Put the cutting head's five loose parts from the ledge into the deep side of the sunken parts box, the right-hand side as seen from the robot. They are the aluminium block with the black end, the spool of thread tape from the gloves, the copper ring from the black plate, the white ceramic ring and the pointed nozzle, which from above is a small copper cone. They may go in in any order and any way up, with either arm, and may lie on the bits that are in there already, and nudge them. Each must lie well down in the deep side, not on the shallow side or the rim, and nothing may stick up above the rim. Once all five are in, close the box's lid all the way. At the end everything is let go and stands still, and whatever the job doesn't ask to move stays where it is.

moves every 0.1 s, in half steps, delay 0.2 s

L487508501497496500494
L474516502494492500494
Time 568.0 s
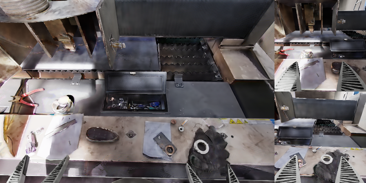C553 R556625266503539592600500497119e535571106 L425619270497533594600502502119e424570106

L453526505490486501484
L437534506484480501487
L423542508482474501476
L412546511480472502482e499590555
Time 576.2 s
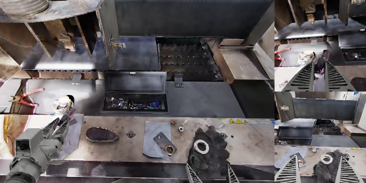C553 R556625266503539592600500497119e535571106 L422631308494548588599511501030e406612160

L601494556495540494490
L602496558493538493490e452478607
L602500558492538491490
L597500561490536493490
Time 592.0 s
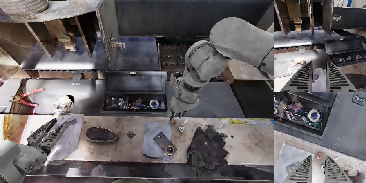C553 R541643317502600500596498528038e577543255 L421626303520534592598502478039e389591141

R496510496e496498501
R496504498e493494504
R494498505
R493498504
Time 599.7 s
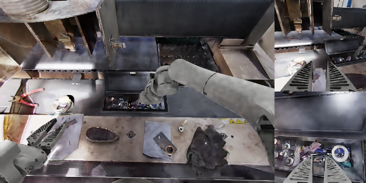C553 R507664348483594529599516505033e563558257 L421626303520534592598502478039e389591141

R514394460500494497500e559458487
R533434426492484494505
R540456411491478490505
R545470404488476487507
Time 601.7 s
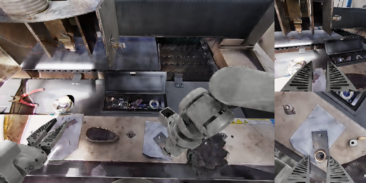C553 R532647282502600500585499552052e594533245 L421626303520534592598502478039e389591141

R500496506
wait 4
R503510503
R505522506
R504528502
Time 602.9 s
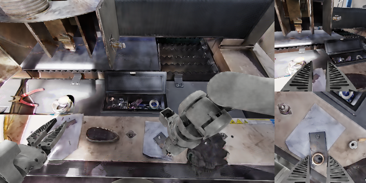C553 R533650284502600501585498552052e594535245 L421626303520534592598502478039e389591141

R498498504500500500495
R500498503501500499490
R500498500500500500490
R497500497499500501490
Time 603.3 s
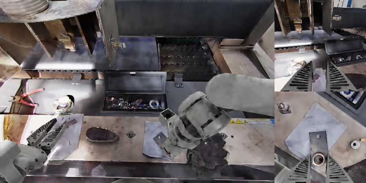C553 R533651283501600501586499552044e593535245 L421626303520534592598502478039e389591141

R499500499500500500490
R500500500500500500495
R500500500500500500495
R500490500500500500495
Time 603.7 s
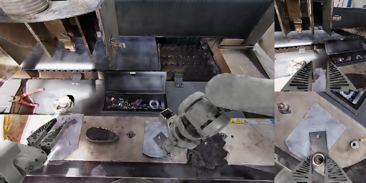C553 R533651283501600501586499552037e593535245 L421626303520534592598502478039e389591141

R499482499500500500505
R500468500
R503460500
R504460502
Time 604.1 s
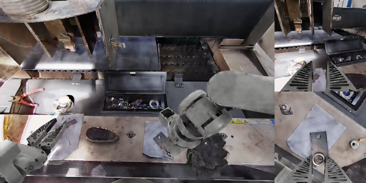C553 R532649283501600500586499551037e593533245 L421626303520534592598502478039e389591141

R504464502
R504480502
R503494500e496486501
Re496488501
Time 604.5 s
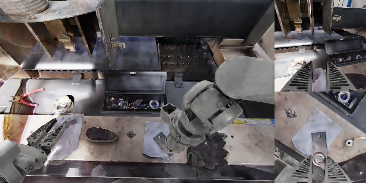C553 R532642283501600501586499552037e594529244 L421626303520534592598502478039e389591141

R498498504
hold
hold
hold
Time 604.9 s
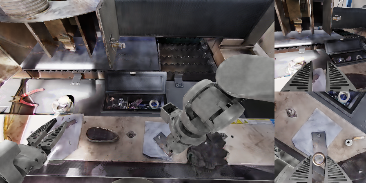C553 R532641283501600500586499552037e593528244 L421626303520534592598502478039e389591141

R495500515503504500500
R489500529504508502500
R480500552507514502500
R472502567508518503500
R464502585511522503500
R461504596514524503500
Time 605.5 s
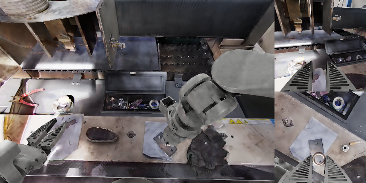C553 R531641290501600504588498547037e592528245 L421626303520534592598502478039e389591141

R456504600515524505500
R456504600514526506500
R456506600513526505500
R458506599514526503500
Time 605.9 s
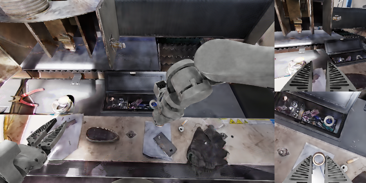C553 R523640310499599514595496531037e584529251 L421626303520534592598502478039e389591141

R456510597514526503500
R456514597513526505500
R464546582510518505500
R473578565506512503500
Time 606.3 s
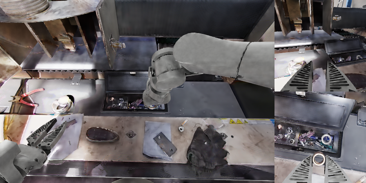C553 R515640335500596527600497509037e572535257 L421626303520534592598502478039e389591141

R484600539501506501500
R489608521
R497600503
R498586491e468570492
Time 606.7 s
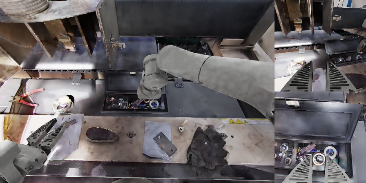C553 R511654349500595532600499501037e560547260 L421626303520534592598502478039e389591141

R498566489e478556491
R499556484
R496530490497500500514
R498514491497500500510
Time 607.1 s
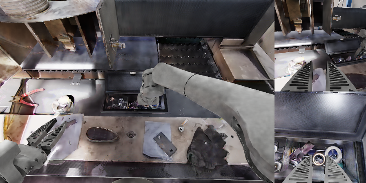C553 R511668350501595532600499501037e554558259 L421626303520534592598502478039e389591141

R499508493497498500506
R498508491
R500508492
R500508492
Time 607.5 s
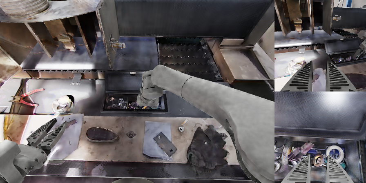C553 R510670350501595531600499501047e552560258 L421626303520534592598502478039e389591141

R502504496
R503502497
hold
hold
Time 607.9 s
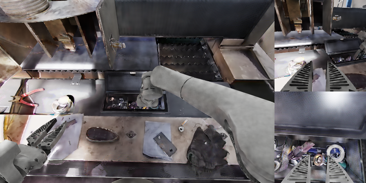C553 R510670349500595530600499502047e552560258 L421626303520534592598502478039e389591141

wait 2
R500486500
R500472500
R498440504
R496418504
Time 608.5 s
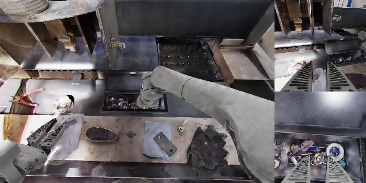C553 R510670348501595530600498502047e554559258 L421626303520534592598502478039e389591141

R497402500
R497394494
R509390483
R518390472499502501500
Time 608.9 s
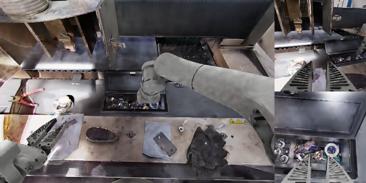C553 R510656345501596529600498503047e560551259 L421626303520534592598502478039e389591141

R546418455491502502500e560450485
R566448442486502502500
R579470432482502501496
R581476431482502501500
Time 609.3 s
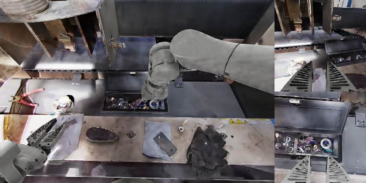C553 R517640337501597524600499502047e571540257 L421626303520534592598502478039e389591141

R581480431482502501500
R581482431480500499500e544460473
R579492432483500499500e541460473
R569492442487500501500
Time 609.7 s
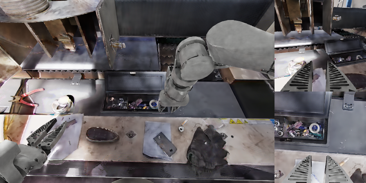C553 R534638320502600509600498502043e583536252 L421626303520534592598502478039e389591141

R551518453491502502500
R537542466494502503500
R522544480e513498491
R512536486e506492495
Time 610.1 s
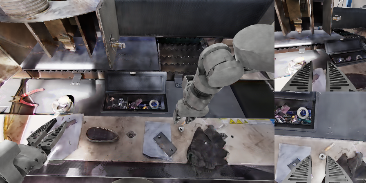C553 R547641309502600500600498502043e590532247 L421626303520534592598502478039e389591141

R498504507
R497496508
R497494508
R497494508
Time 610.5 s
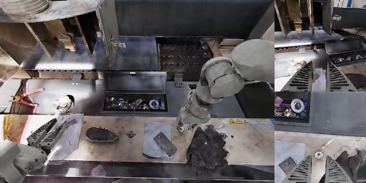C553 R550647305502600498600498502043e592533246 L421626303520534592598502478039e389591141

R497494508
R497496508
R498496504
R498498504
hold
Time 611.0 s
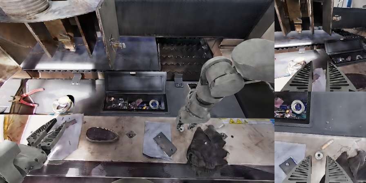C553 R550647306502600499600499502043e591533246 L421626303520534592598502478039e389591141

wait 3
R500514500
R500526500
R500532497
R500532497
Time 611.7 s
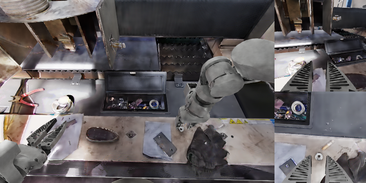C553 R550647307501600500600499502043e591533246 L421626303520534592598502478039e389591141

R499520499
R497508497
R499502499500500500495
R499502499500500500495
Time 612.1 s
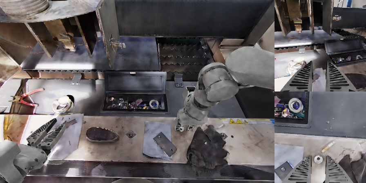C553 R550652307502600499600498502043e591536247 L421626303520534592598502478039e389591141

R499502499500500500490
R500502497500500500490
R500502497500500500490
R501502499500500500490
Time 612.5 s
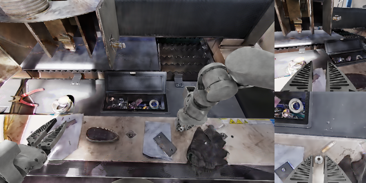C553 R550652307501600500600499502030e591536247 L421626303520534592598502478039e389591141

R500500500500500500490
R501500499500500500490
R501500499500500500495
R500500500500500500495
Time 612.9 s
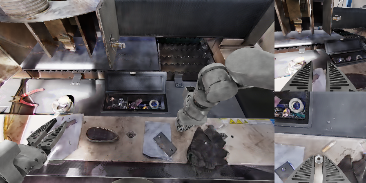C553 R550652307501600500600499502023e591536247 L421626303520534592598502478039e389591141

R500492500500500500495
R500482500500500500505
R497466500
R497454500
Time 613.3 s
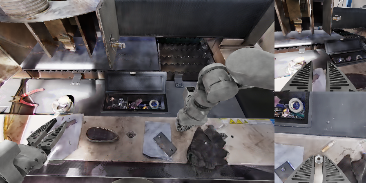C553 R550652307502600500600498502023e591535247 L421626303520534592598502478039e389591141

R500456500e499462499
R500460500e496462498
R491468505
R493486501
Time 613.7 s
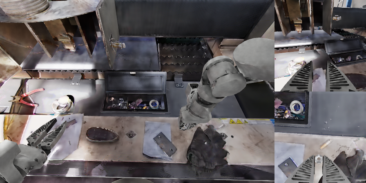C553 R551647306502600499600498501024e592531246 L421626303520534592598502478039e389591141

R496496496
R496496498
R497496500
R496496498
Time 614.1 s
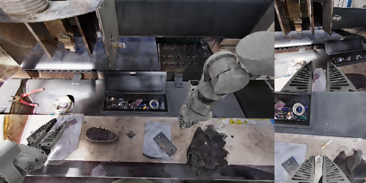C553 R550643307502600500600498502024e591529246 L421626303520534592598502478039e389591141

R496496498
hold
hold
hold
hold
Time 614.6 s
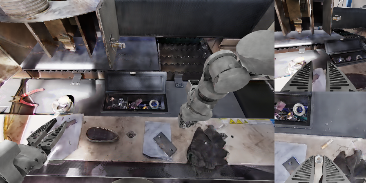C553 R550643307501600500600499501024e591529246 L421626303520534592598502478039e389591141

R488500508501500501500
R478500518506500503500
R459500535510500505500
R449502547512500508500
R434502558517500509500
R425504566519500509500
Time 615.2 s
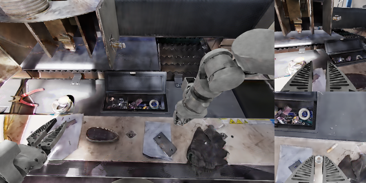C553 R543642311498600504600502502024e590529247 L421626303520534592598502478039e389591141

R418504567518500511500
R418504567518500511500
R421504570519500509500e474542519
R419504569519500509500e474548519
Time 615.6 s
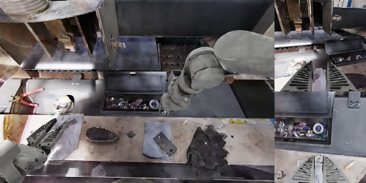C553 R527641325490598517600510503024e585531250 L421626303520534592598502478039e389591141

R430522562515502511500
R425524566515502511500
R445554561512502508500
R465584551508500503500
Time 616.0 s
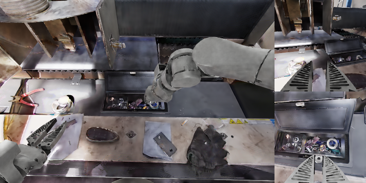C553 R512641337483594528599516504024e580537254 L421626303520534592598502478039e389591141

R486600532
R496604520e459584503
R501592510e469576496
R502588490
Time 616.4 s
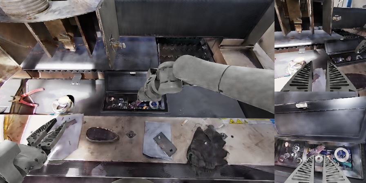C553 R504655349480591535598519506024e570549257 L421626303520534592598502478039e389591141

R500562492
R503546497
R504526502500500500514
R504512502500500500511
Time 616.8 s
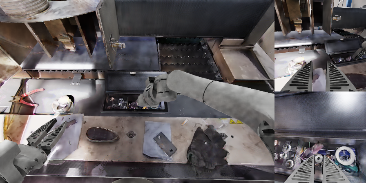C553 R504668349480592534598520505024e566559256 L421626303520534592598502478039e389591141

R506506500501500499506
R503508497
R507506502
R507504502
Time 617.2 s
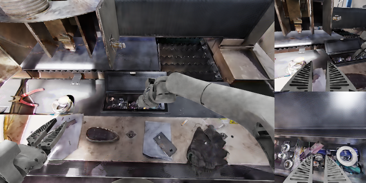C553 R503670349479592534598520506033e565560256 L421626303520534592598502478039e389591141

R506502500
hold
hold
hold
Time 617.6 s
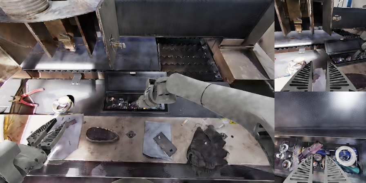C553 R504671349480592535598520506033e565561256 L421626303520534592598502478039e389591141

hold
R500484500
R500468500
R498436504
R497414506
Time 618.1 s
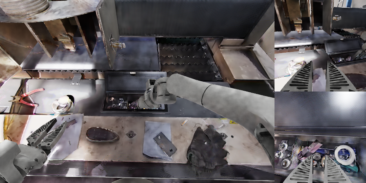C553 R505670349481592534598519506033e566559256 L421626303520534592598502478039e389591141

R508396506
R520386506
R544394524511498509508e565470479
R565408541522494515508e591488460
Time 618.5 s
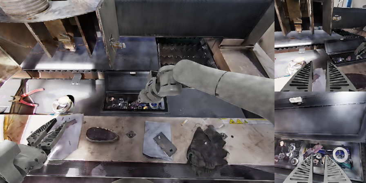C553 R506655349481592534598519505033e573552256 L421626303520534592598502478039e389591141

R594452546530492518515
R595466559537490523512
R599472561537490526516
R602480558536490524512
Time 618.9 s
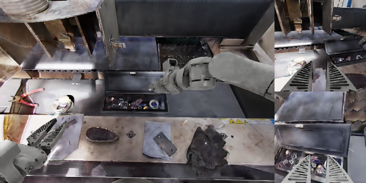C553 R519639358469581549595527516048e588550248 L421626303520534592598502478039e389591141

R590488556533494521514e530552456
R574496554528496518509e507558475
R534516537515498511505
R505528528
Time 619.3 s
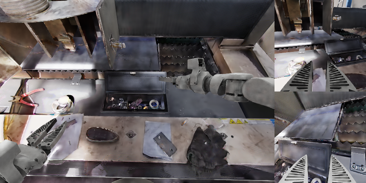C553 R537633371453560565588535532066e598557238 L421626303520534592598502478039e389591141

R484510515
R488498505
R491494502
R494494503
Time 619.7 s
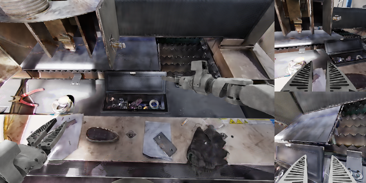C553 R540637375451556567587536533069e596562239 L421626303520534592598502478039e389591141

R494494503
R494494503
R496496501
hold
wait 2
